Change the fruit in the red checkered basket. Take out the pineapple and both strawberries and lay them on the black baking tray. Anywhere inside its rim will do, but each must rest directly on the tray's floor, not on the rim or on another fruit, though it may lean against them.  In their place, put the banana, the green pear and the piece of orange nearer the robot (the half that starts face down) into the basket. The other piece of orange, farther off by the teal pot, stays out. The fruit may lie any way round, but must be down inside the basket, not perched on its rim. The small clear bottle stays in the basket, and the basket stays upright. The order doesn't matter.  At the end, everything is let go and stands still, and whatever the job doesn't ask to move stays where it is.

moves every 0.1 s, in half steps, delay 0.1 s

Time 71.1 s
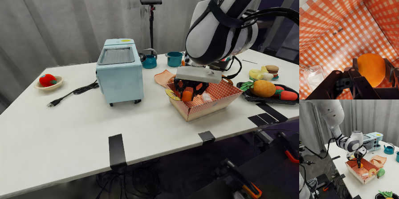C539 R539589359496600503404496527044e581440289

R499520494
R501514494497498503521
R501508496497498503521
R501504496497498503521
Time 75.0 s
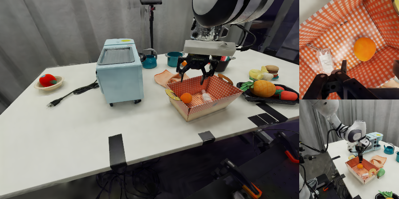C539 R542568361495600499402495520080e590434278

R547502598485462487500
R544512603482462486500
R543516605480462486500
R541516607481460488500
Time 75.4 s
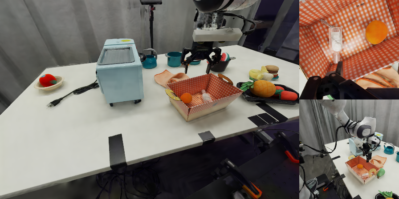C539 R549565372499600492400499503088e589436284

R540516610481460488500
R542514609481460488500
R542514609479462490500
R540516604479464490500
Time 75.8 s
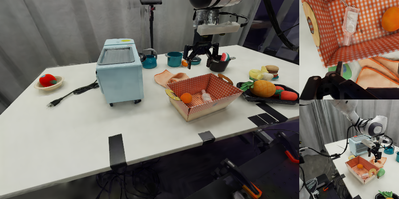C539 R555565385503599484401501485088e587442295

R532516585484472491500
R528518576486476491500
R524516566488478493500
R520514561488478493500
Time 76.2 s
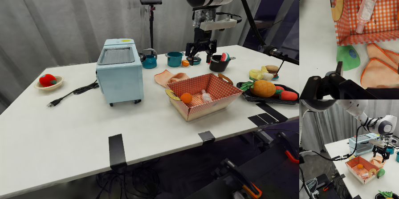C539 R560565395507597478404500472088e586449305

R519512555490482492500
R517512547492484492500
R516514542492488492500
R515514538494488493500
